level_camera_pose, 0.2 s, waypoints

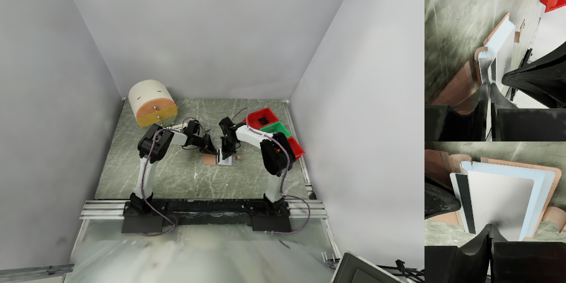R 94 923 465, -20 98 7, 98 20 -2, 0. L 49 933 499, 91 42 -6, 42 -91 -3, 0. Camera 956, 3 85 52, 100 -3 0
R524731366480598507598520498000 L512733375591542494542409497000

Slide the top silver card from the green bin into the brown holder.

R525733366483598507599517498000 L515733375591542493542409494000
